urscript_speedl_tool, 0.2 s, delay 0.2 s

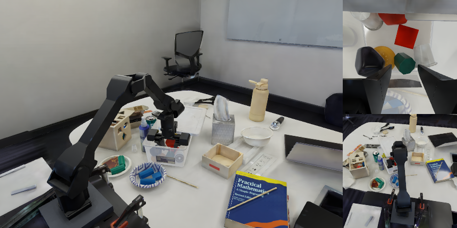R -25 579 816, 2 99 13, 97 1 -26, 47. Camera 646, -1 44 90, 100 3 0

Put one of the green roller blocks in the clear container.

speedl(in_tool([0.018, -0.011, -0.142, 0.00, 0.00, 0.00]), a=5)
rq_move(117)
